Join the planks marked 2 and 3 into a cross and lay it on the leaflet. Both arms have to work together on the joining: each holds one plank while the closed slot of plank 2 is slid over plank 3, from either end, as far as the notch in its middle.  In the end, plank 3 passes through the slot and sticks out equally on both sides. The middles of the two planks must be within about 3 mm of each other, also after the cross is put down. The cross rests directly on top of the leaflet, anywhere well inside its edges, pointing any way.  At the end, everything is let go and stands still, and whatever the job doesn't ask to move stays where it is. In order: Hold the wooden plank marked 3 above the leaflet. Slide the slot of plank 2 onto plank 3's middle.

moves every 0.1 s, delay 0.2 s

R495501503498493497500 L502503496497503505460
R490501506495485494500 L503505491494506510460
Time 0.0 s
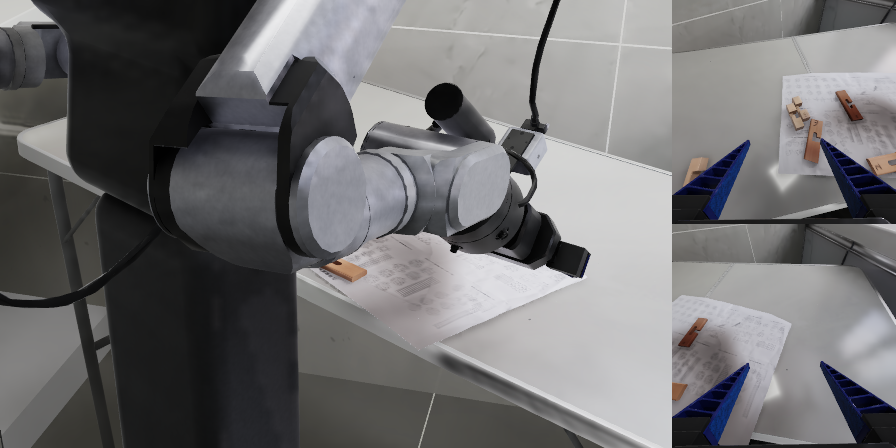C527 R554641499546559566583499444104e487573402 L474643574563561547560501420097e383577501

R488502507494482493500 L506503491494507511460
R488502507495482493500 L506503492495506510476
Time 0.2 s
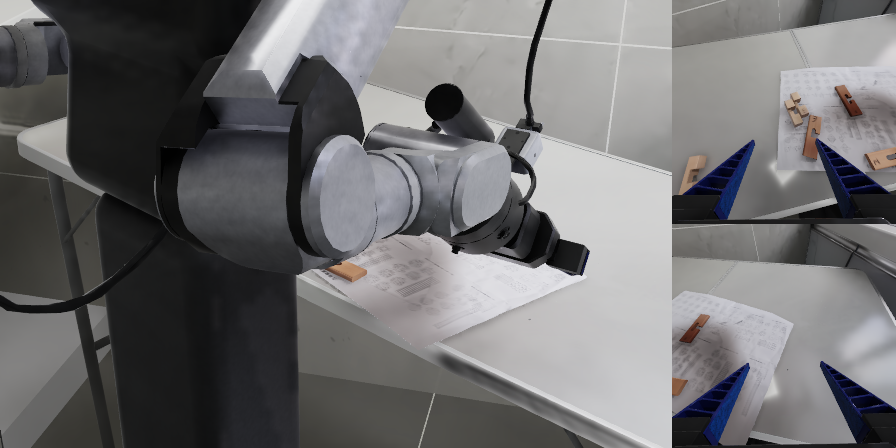C527 R553641500542560568587495451104e490573401 L474644572561567543557501418070e383578503

R488502507495483494500 L507503491494506510488
R488502507494483494500 L506504490494507511500e507520532
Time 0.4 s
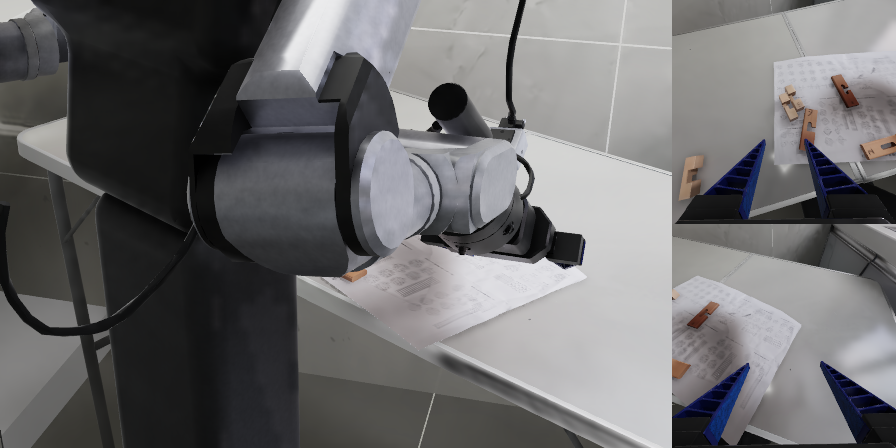C527 R550641501536561571592488463104e497572398 L475645570557573538553502415049e385582506

R487501508495482493500 L507503491494507510500e509520535
R487500508495482493500 L506504491494507511500
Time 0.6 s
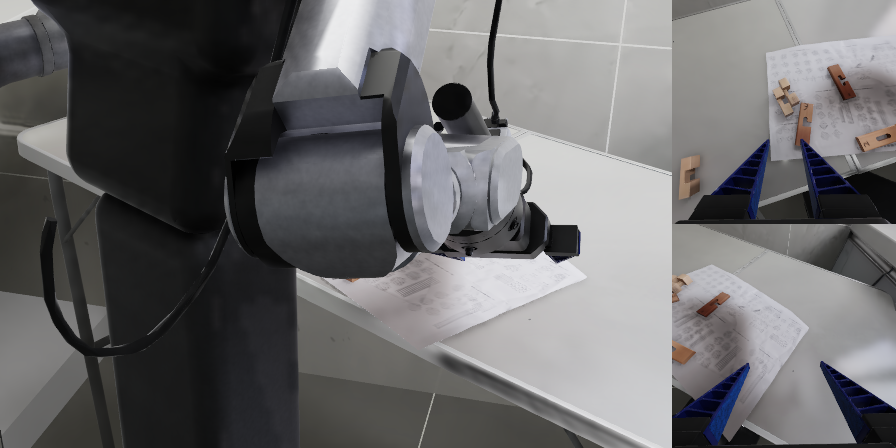C527 R548642502530563572595483475104e503571396 L476646568552580531549502413047e386586512

R488501507495484494500 L507503491494507510500
R490501506496487495500 L507502493495506508500
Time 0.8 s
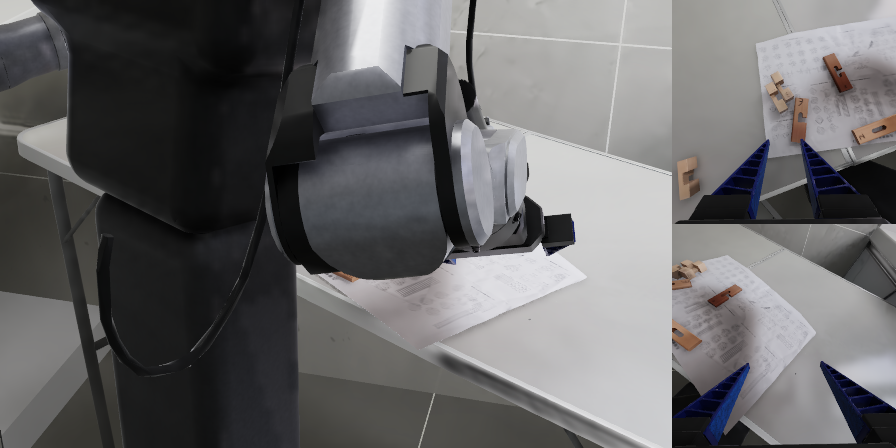C527 R545642504523564573597476492104e511570395 L477647566545586524543502410047e390591520

R492501505497489497500 L505503494496504506500
R495500503498494498500 L503502497498502503500
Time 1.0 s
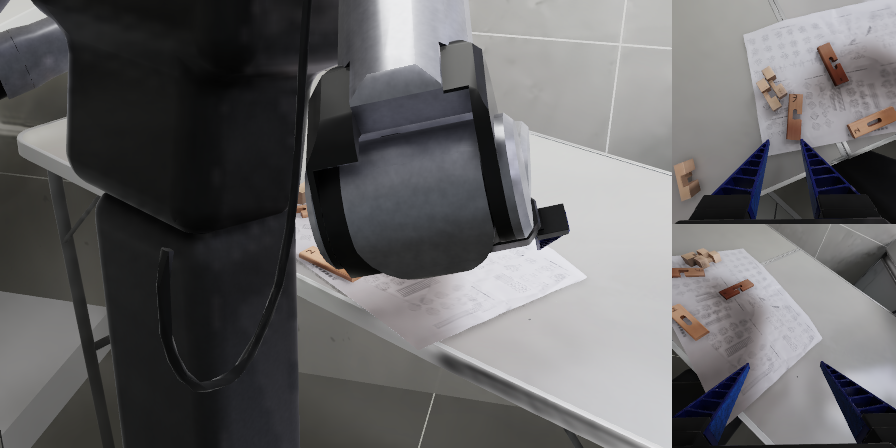C527 R544643505519565573596473499104e515570395 L477648564541589520540502408047e393593523

R496499503499495498500 L502502497498502503500
R495500503499494498500 L501502495497502504500
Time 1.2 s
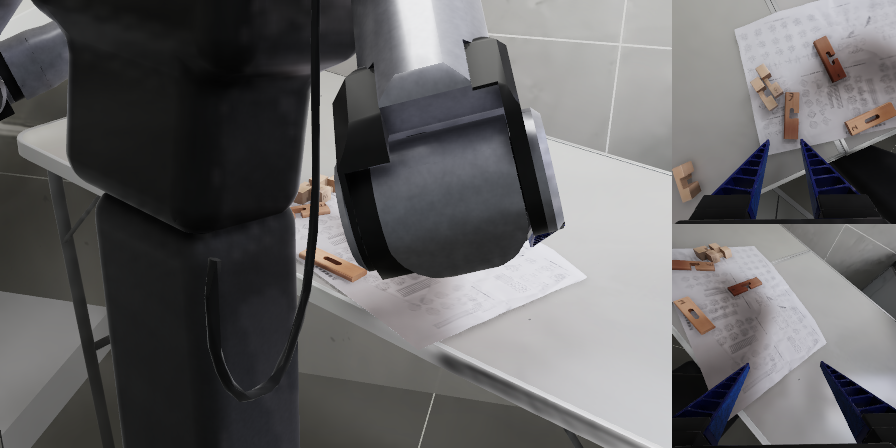C527 R543643505517567573596471505104e518570395 L478648564540590518539501408047e395595526

R495500503498493497500 L503502495497502504500
R494501503497493498500 L503503495497503505500e509505518
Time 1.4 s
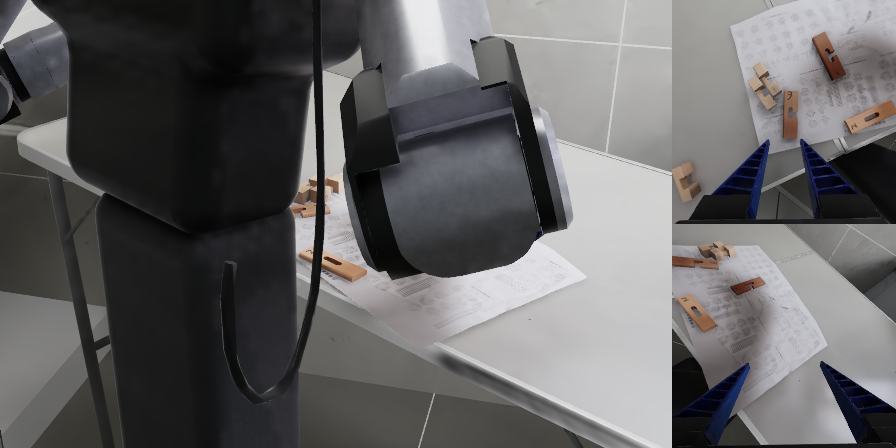C527 R542643506515567573595470509104e519570395 L478648563537592516537501407047e397596527

R494500503498493498500 L503503495497503505500e508504520
R497499502499495498500 L501501498499502502500
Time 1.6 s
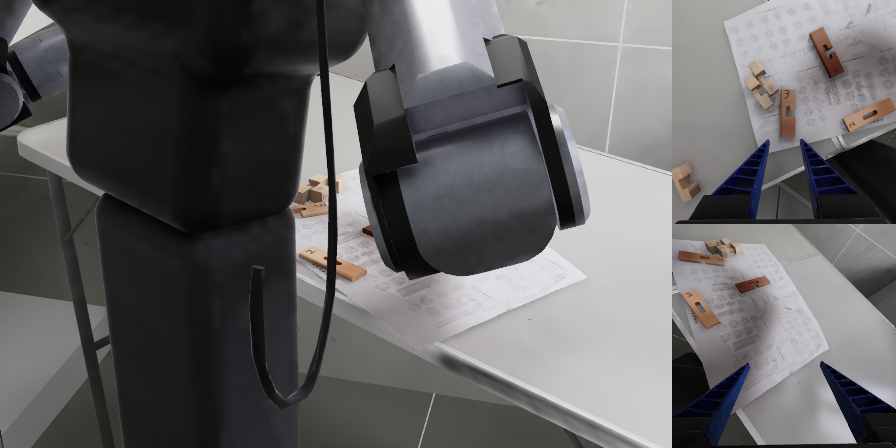C527 R541643506512568572594468514104e522570396 L478649562534593513536500407047e399597531

R498500501
hold
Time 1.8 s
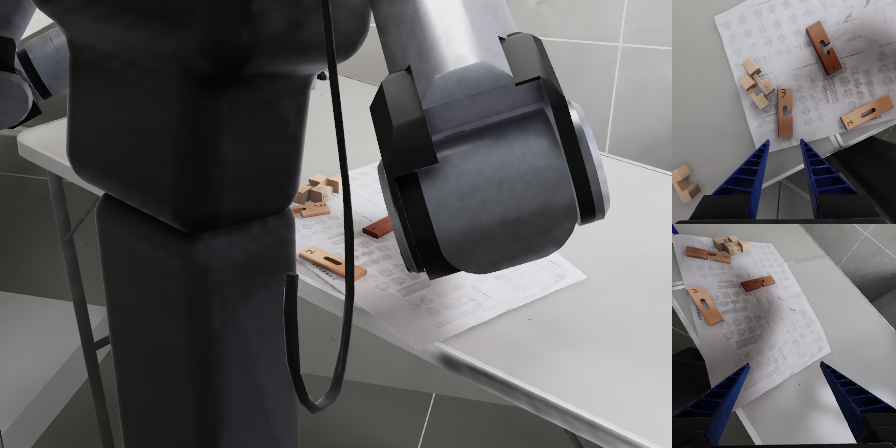C527 R540643507510569572593467518104e524569396 L479649562532594512534500406047e400598533

hold
hold
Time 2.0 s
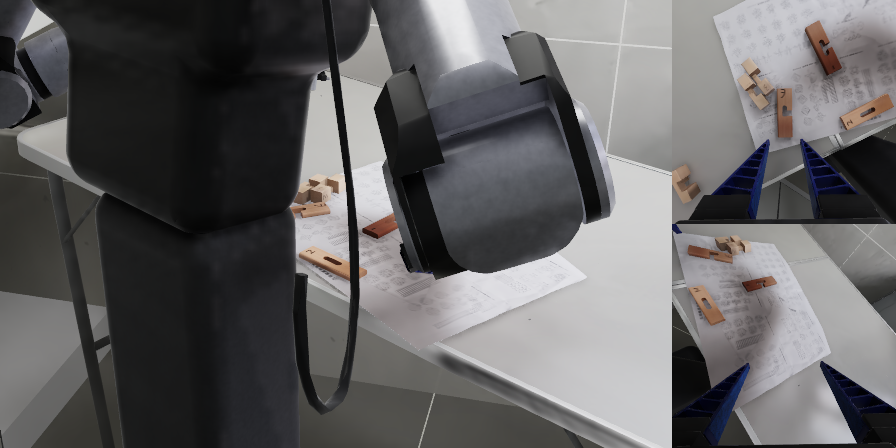C527 R540643507510569572593467518104e524569396 L479649562532594512534500406047e400598533

hold
R495501503498493498500 L500510500
R490501505496486495500 L500520500
R489501507495483493500 L497523500
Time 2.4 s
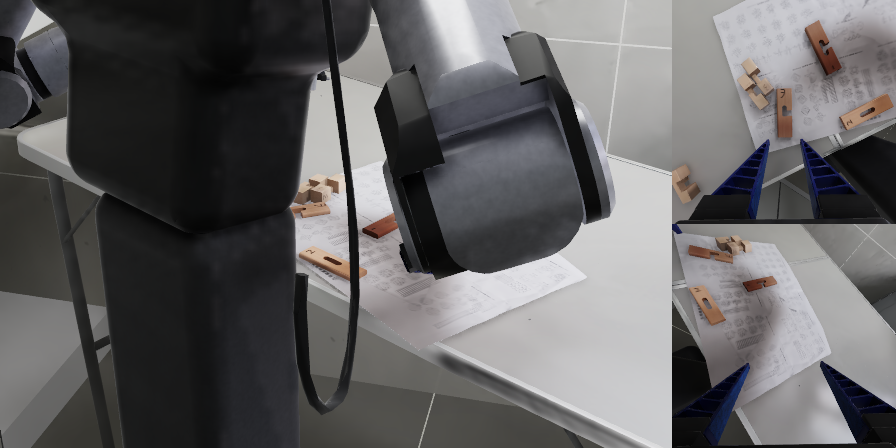C527 R539643507507570571590465525104e528569397 L479652562533594512534500406047e399598532

R488501507495482493500 L497521500
R488500507495482493500 L498516500
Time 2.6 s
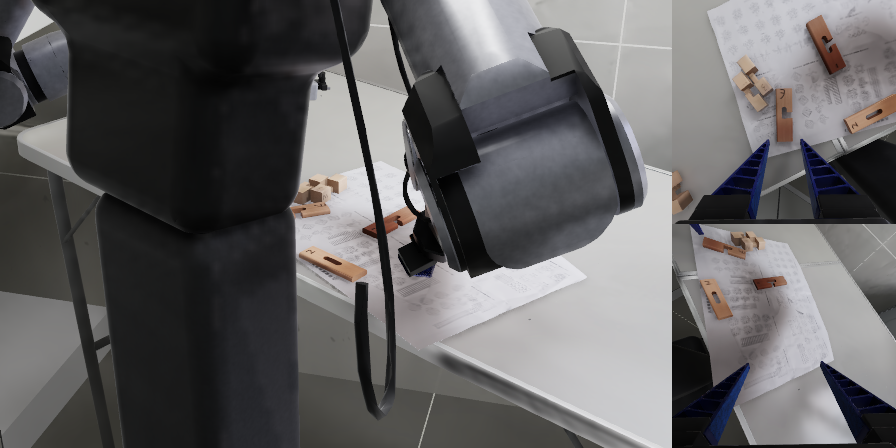C527 R536644508502573569584462538104e534570399 L479656562533594512534500406047e398597532

R488500507494482493500 L498512499
R488501507495483493500 L499507500
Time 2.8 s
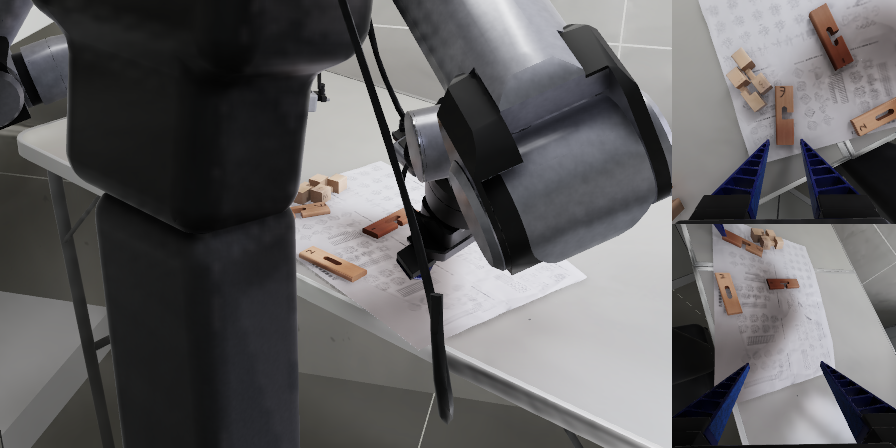C527 R534644509497576565577460550104e540570402 L479659562533594512534500406047e398597531

R488501508495483493500 L499505500
R489501506495484494500 L500503500
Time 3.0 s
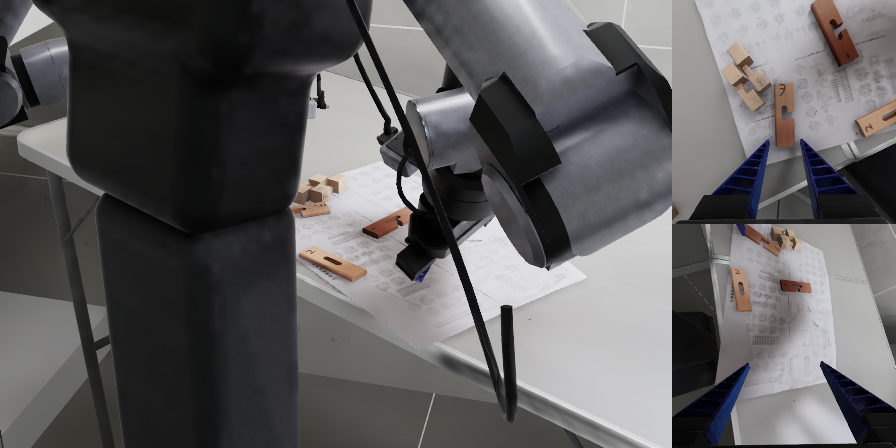C527 R532644511494578563570458558104e544571405 L479660562533594512534500406047e398597531

R491499506497486495500
R493500504497489496500
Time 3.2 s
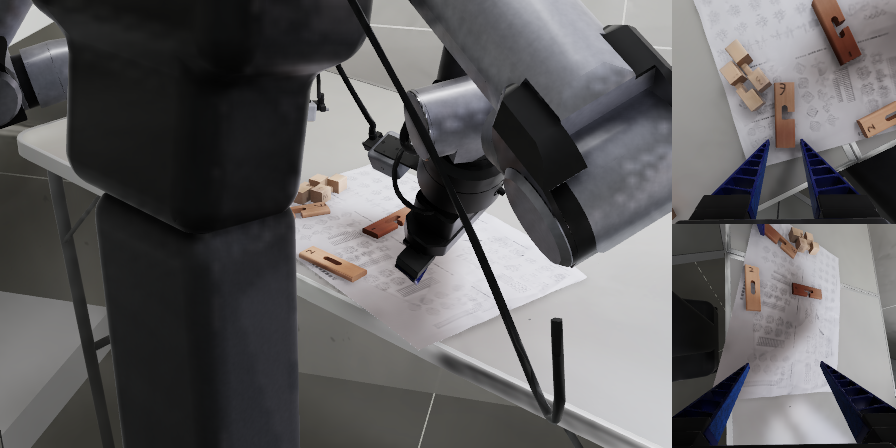C527 R530645512490581558561458568104e548572409 L478660562533594512534500406047e398597531

R496500502498494498500
R497500503499495498500 L500500500500501501471
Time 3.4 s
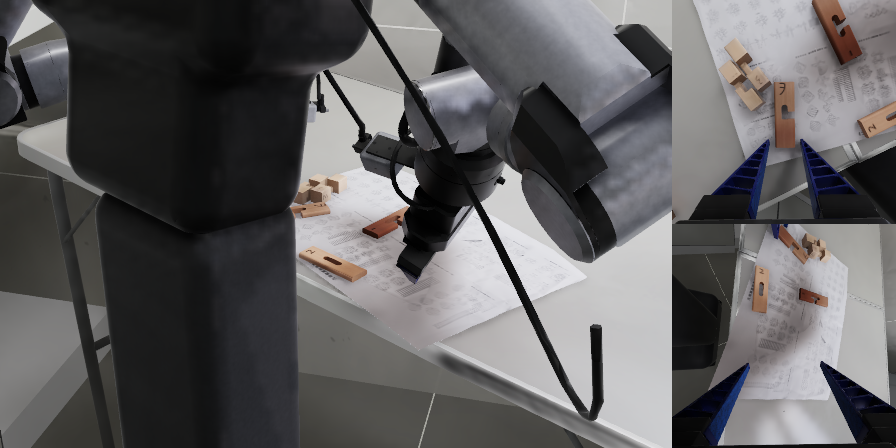C527 R529645512488582555553458574104e550573412 L478660562533594512534500406047e398597531

R495500502498494498500 L500500500500501501471
R495500503498493498500 L501500500500500500483
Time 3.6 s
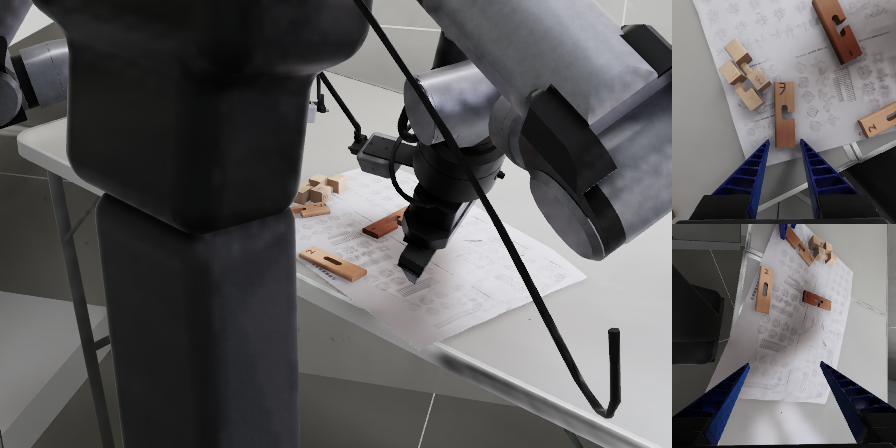C527 R528645513487583554549458577104e552574414 L478660562532594511534500406031e398597531

R495500504498493497500 L500500499500500500490
R495501503498493497500 L500500500500500500490
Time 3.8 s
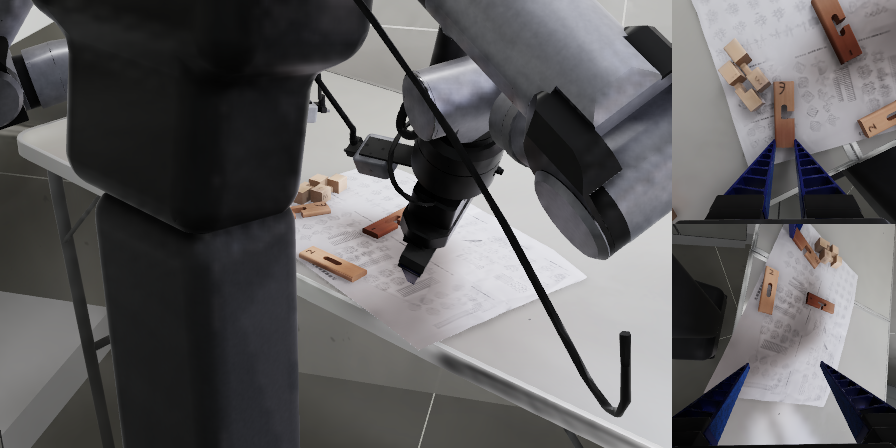C527 R527645513486584552545459579104e553574415 L479660562532594511534500406028e398597531

R497500502499496499500 L500500500500500500490
hold
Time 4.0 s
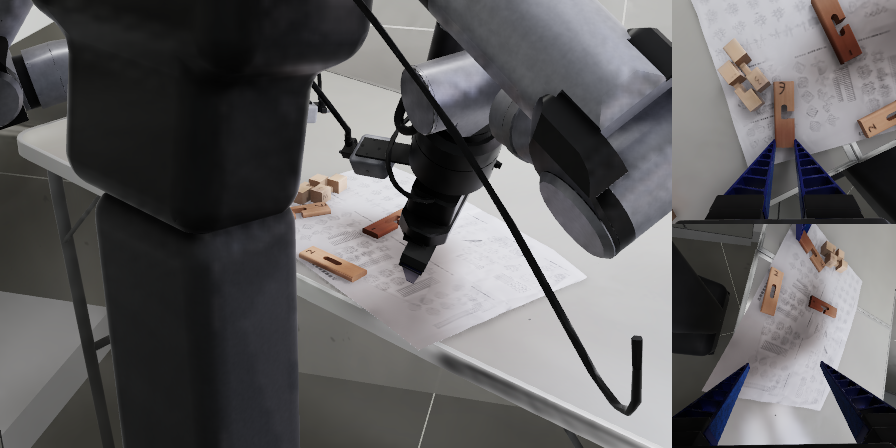C527 R526645514485585550540459582104e554575417 L479661562532594512534500406028e398597531

hold
hold
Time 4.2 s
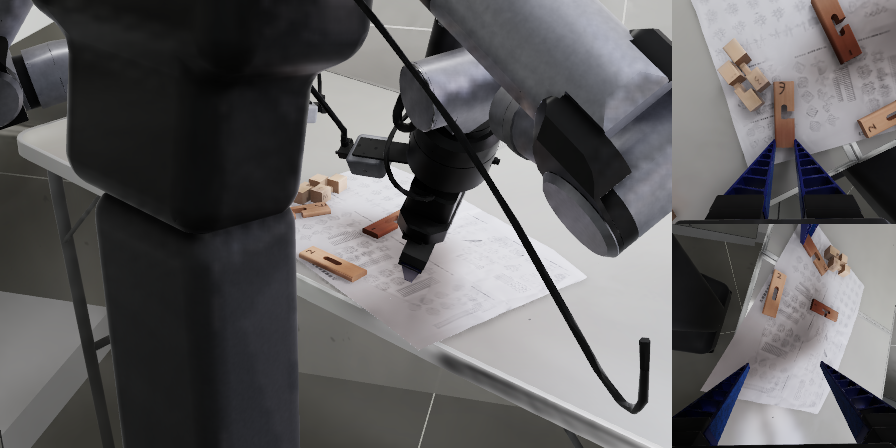C527 R526645514485585550540459582104e555575418 L479661562532594512534500406028e398597531

R499501500497493497500 L500490500
R498501501495486494500 L500481500
R495500505495483493500 L502477506500504498490
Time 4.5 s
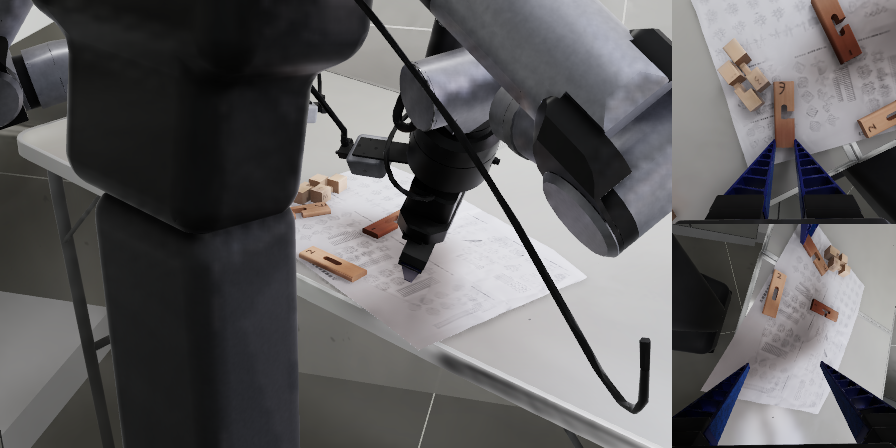C527 R526646514484587547536460585104e556575420 L478660561532594511534500406028e398597531

R492501505495483493500 L503478509500509497490
R489501507495482494500e519500537 L503485515501513496490
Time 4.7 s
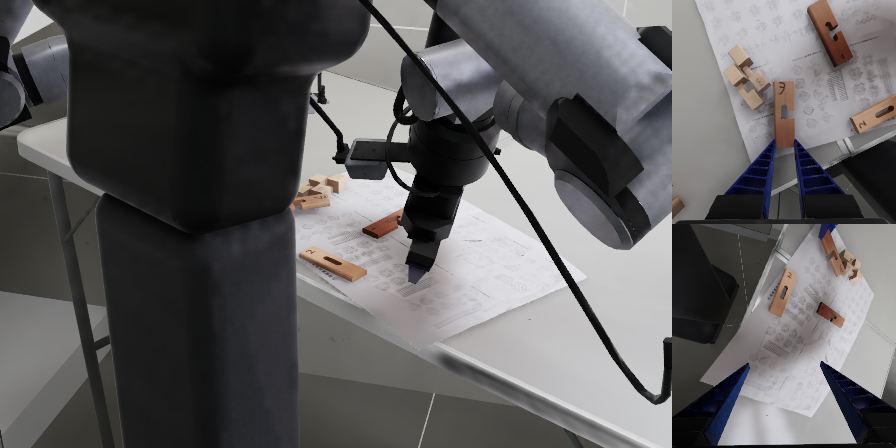C527 R525646514483589542523462590104e558576425 L479655561533594509531498405028e398597533

R487502507495482494500e520497542 L505492516501515495490
R487502509495482493500 L504497519501515495490
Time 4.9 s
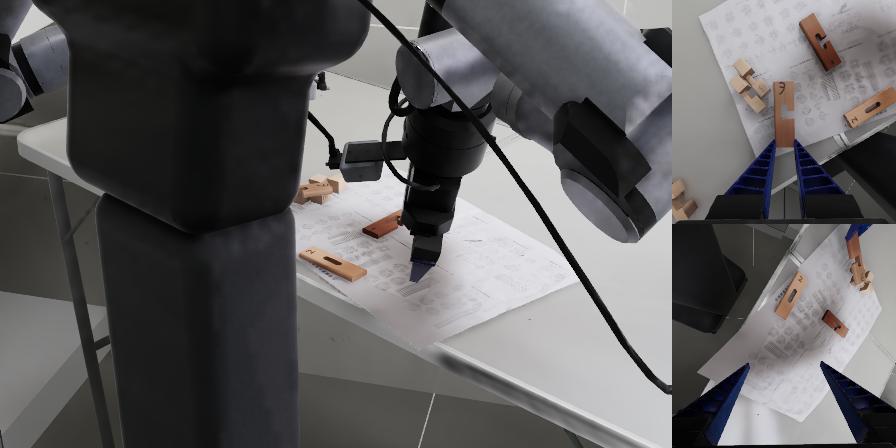C527 R523646515482592536510465593104e562577432 L480651563537593506521498402028e397596538

R483502509495482493500 L504499518501515495490
R483502511495482493500 L503500518501515495490
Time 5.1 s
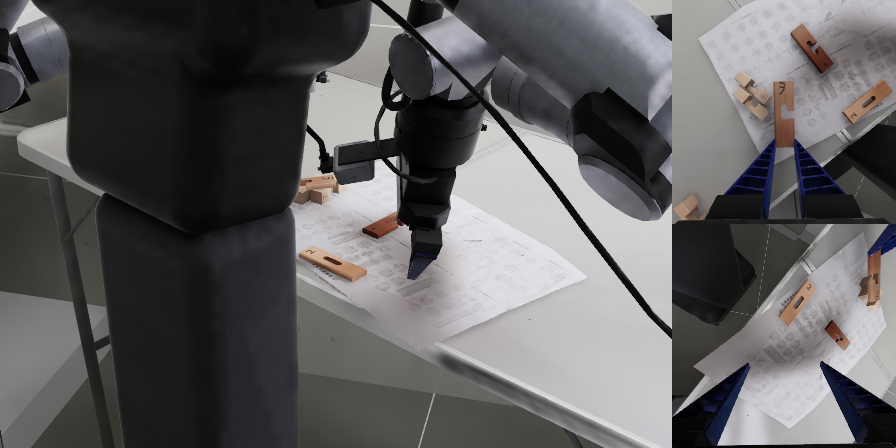C527 R520647517482594530496469595104e565577441 L481651566541591501509497400028e395594542

R482503510495483493500e506495554 L503500517501516495490
R482503511495483493500e506490558 L503501519501515495490
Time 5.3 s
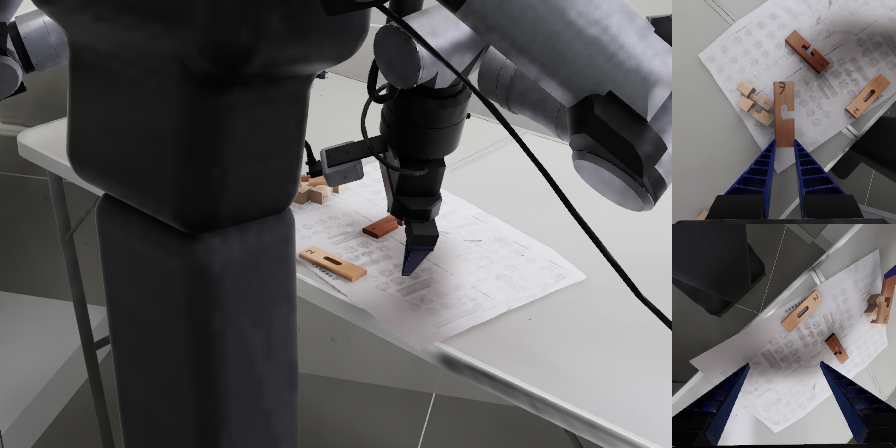C527 R516647519484596523479474594104e565578453 L482651569545589495494497400028e393591548

R482503511495481493500 L504501518501515495490
R482503512495482493500 L504501518501515495490
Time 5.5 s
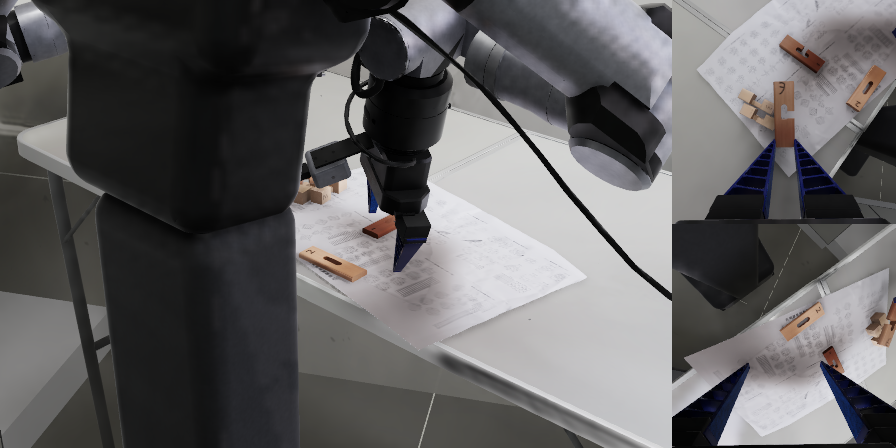C527 R513647521486597518469478592104e566578461 L482651572547588491485498401028e393590551

R483503511495484493500e490490552 L504500517500515495490
R489502507497490496500e497484538 L502500512500508497490
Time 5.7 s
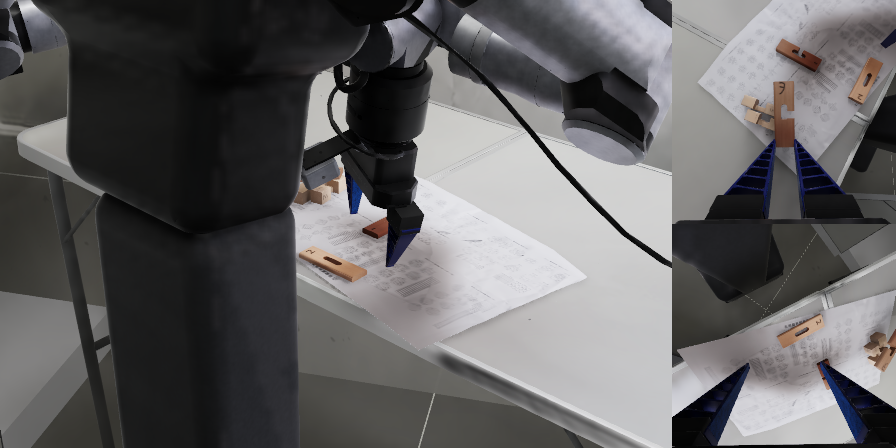C527 R509648523488598513456483588104e564577471 L483651574549586485473499404028e393588556

R493501507498491496500 L500500507
R490502505496490495500 Le497494507
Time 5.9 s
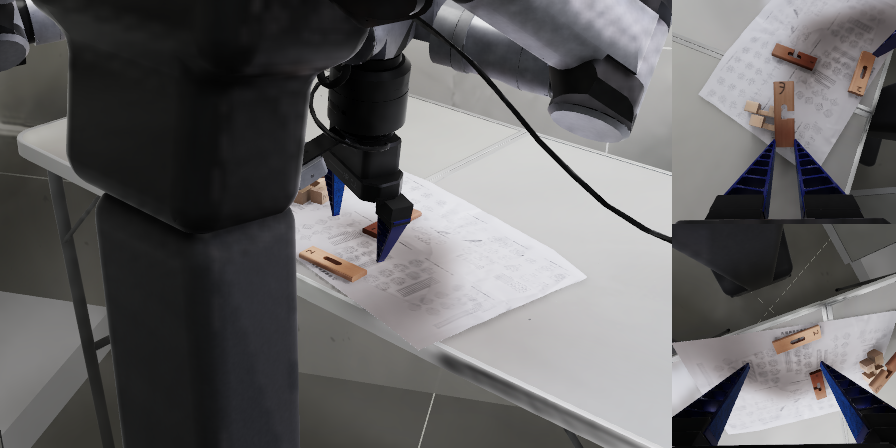C527 R506648525491599510448487585104e563575479 L484651577550585482466499406028e393587558

R489502506497490496500e490485533 Le497493507
R494502504498493497500e496480526
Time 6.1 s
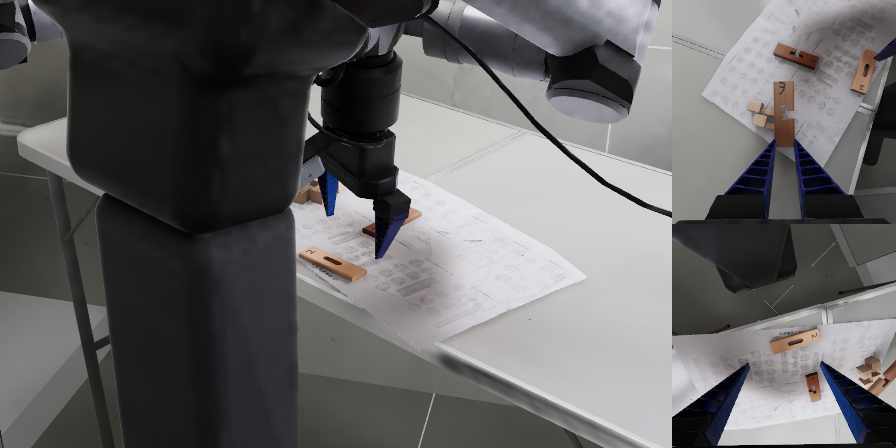C527 R504649526493600506442491581104e562572485 L484651577550585482467500406028e393586559

R497501504499494497500
R495501503498494498500
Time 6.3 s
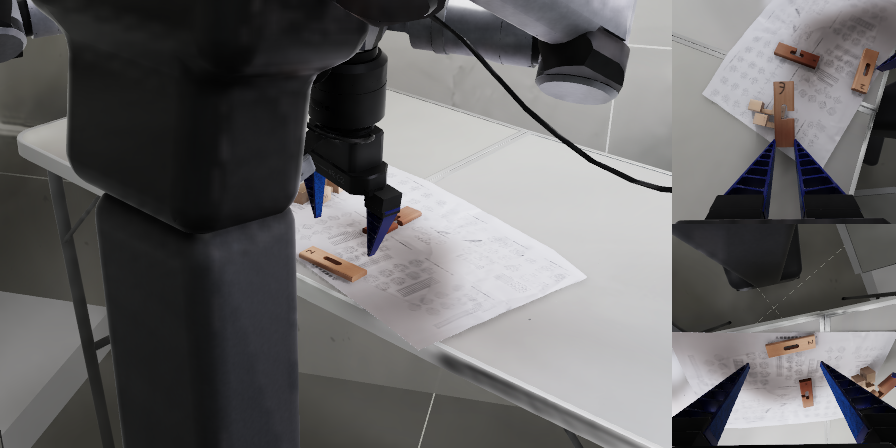C527 R503649527495600504437494578104e560570490 L484651577550585482466500406028e393585560

R495501503498494498500e493484520
R496501503498495498500e494479522
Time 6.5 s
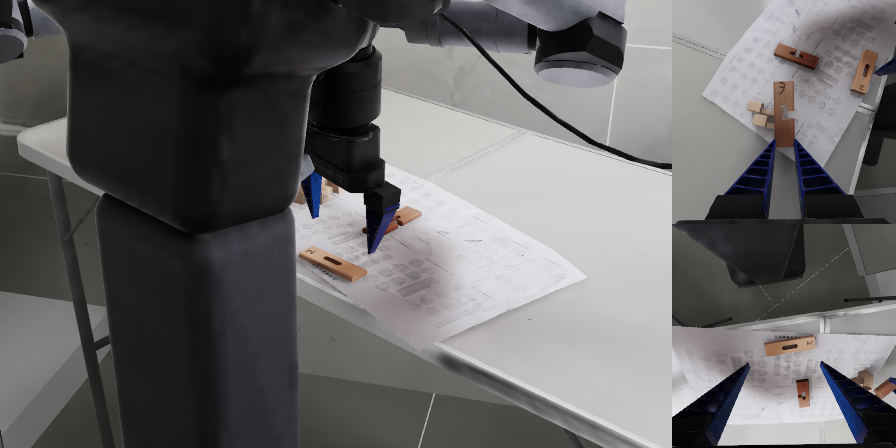C527 R502649528496600503434495575104e559567494 L484651577550585482466499406028e393585560

R497500504499495497500
R496501503499495498500 Le498495506
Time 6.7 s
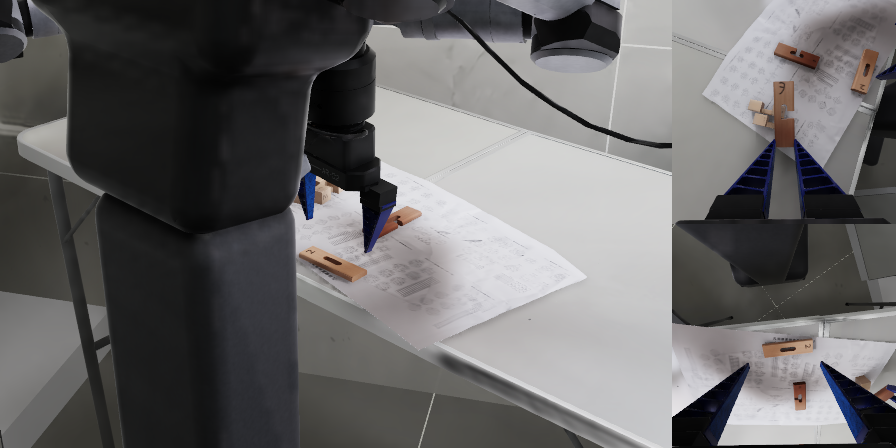C527 R501649528498600501431498573104e558565497 L484651578550585482466500406028e393585560

R496501502499496498500e492484516 Le498494506
R498501501e495485513
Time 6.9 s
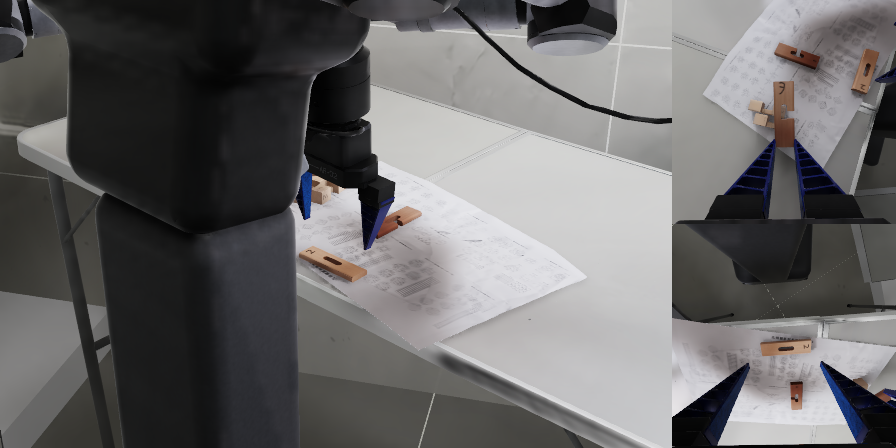C527 R500649529499600500429499570104e556562501 L484651578550585482467500406028e392584561

hold
hold
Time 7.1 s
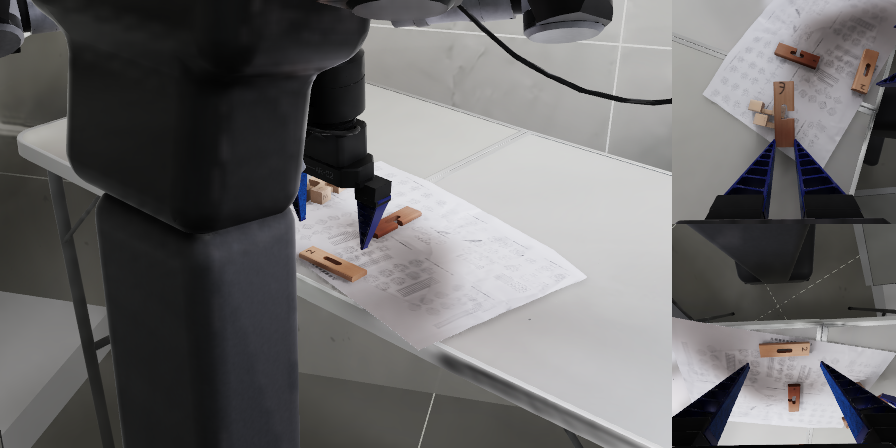C527 R500649529500600500428500569104e555560503 L484651578550585482466500406028e392584561

hold
hold
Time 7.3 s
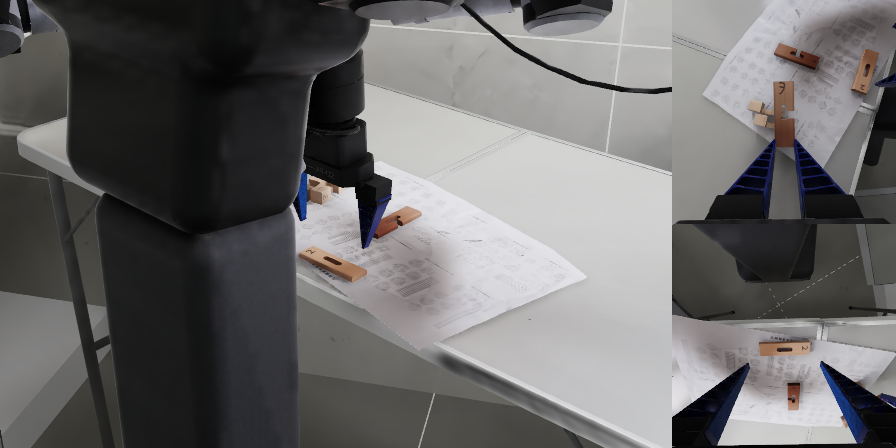C527 R500650529501600500428500569104e555559503 L484651577550585482466500406028e392584561

hold
hold
R500509500
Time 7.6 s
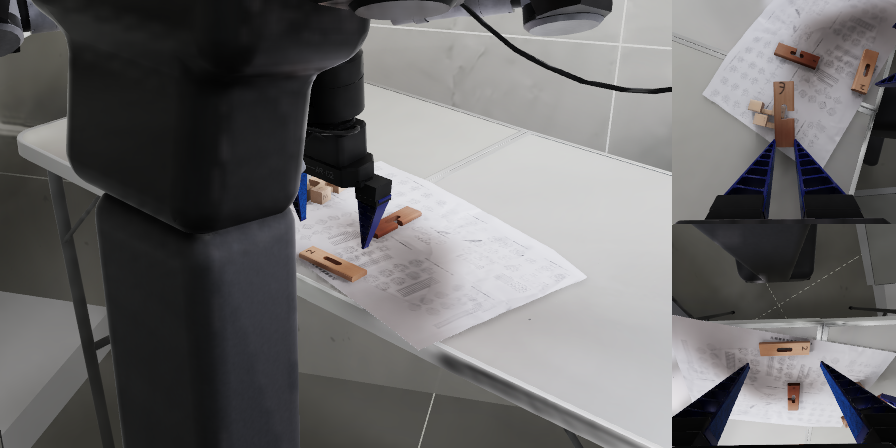C527 R500650529501600500428500569104e555559503 L484651577550585482466500406028e392584562

R500516500
R500515498499499500500e496494506
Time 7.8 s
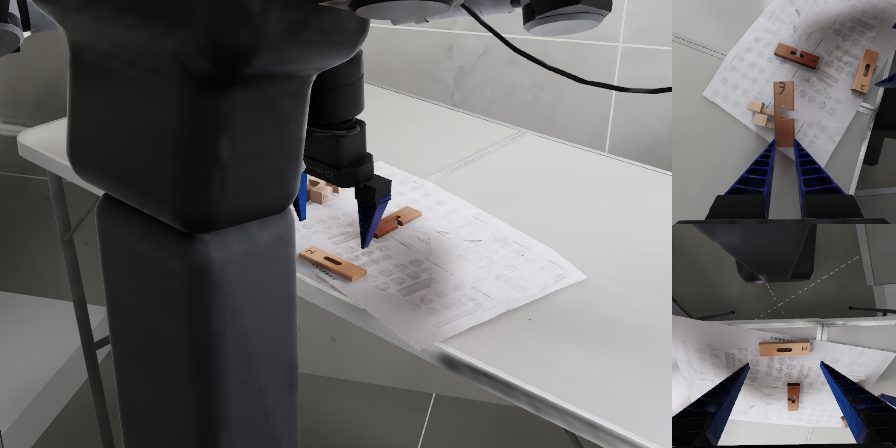C527 R500652529500600500428500569104e554560503 L484651577550585482466500406028e392584562

R500512499e496489509
R503510501
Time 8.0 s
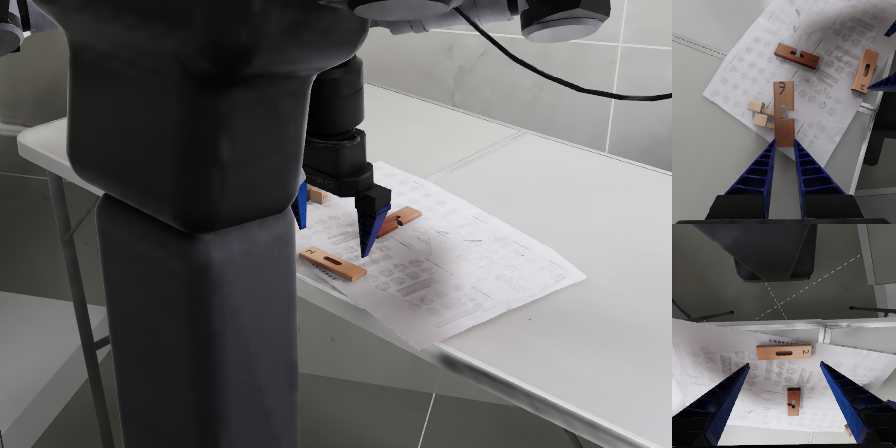C527 R499655529500600500427500569104e553559505 L484651577550585482466500406028e392584562

R502509500
R500508500
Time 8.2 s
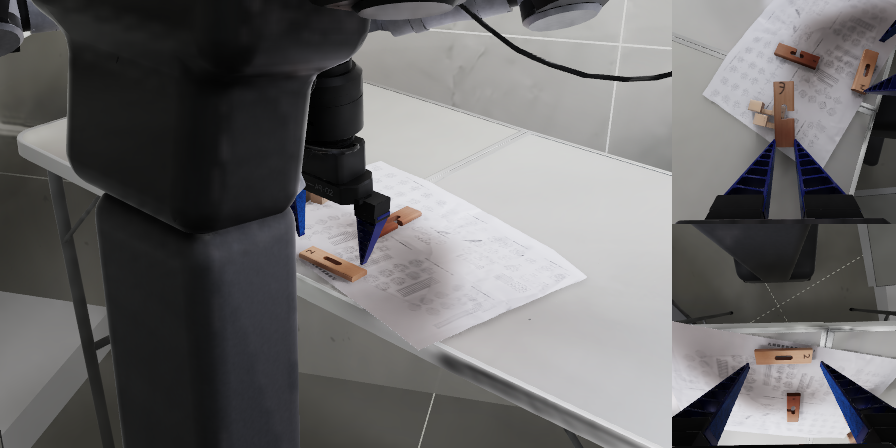C527 R500657529500600500427501568104e553559505 L484651577550585482466500406028e392584562

R499505499e497492506
R500504499e497490507
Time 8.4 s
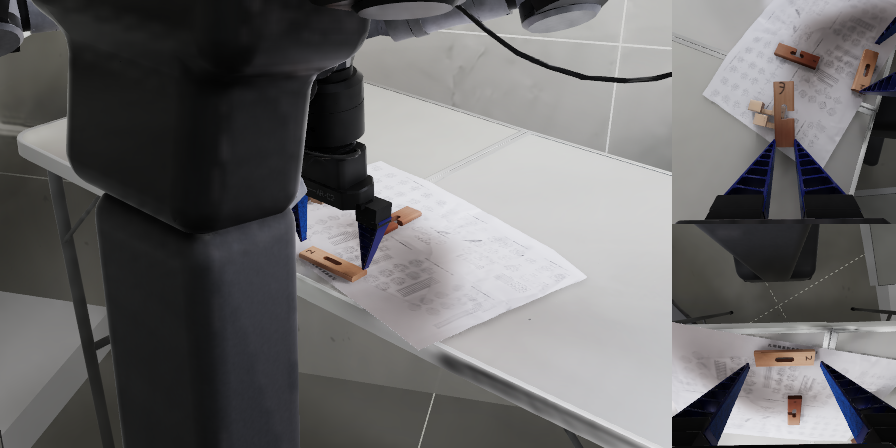C527 R500658529500600500427501568104e552558506 L484651577550585482466500406028e392584562

R502504501
R501505500
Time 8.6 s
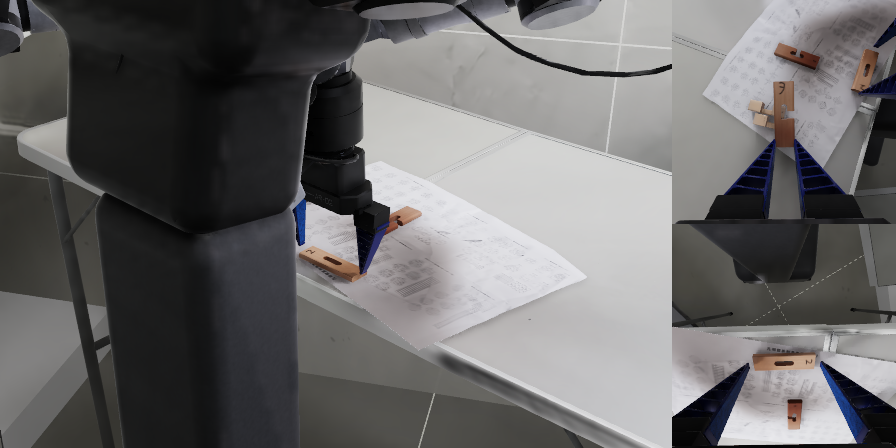C527 R500658529500600500427500568104e552558507 L484651577550585482466500406028e392584562

R499504500
R499504499
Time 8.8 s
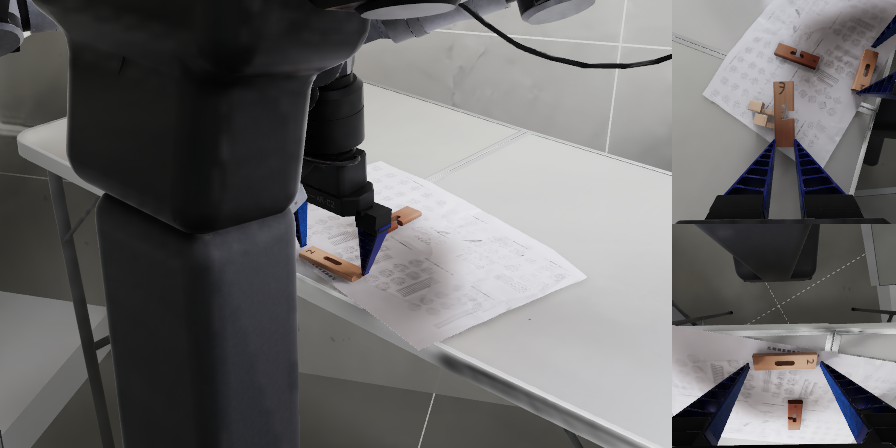C527 R500660529501600500427501568104e551557507 L484651577550585482466500406028e392584562

R500503499
R500502499e499497502
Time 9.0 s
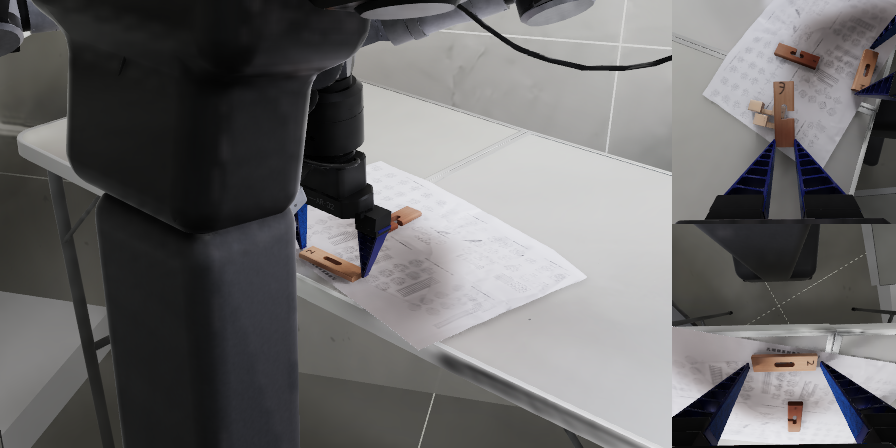C527 R500660529500600500427501568104e551558507 L484651577550585482466500406028e392584562

Re499496502
R500500500500500500476
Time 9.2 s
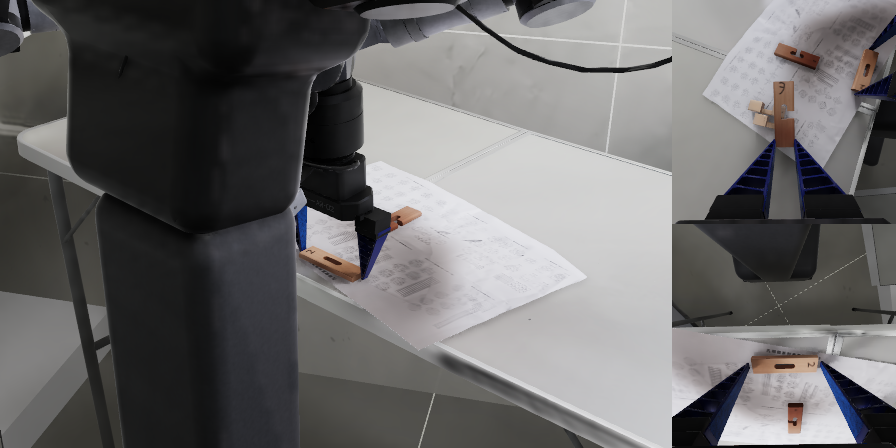C527 R500661529500600500427500568104e551557507 L484651577550585482466500406028e392584562

R500500500500500500476
R500500500500500500486
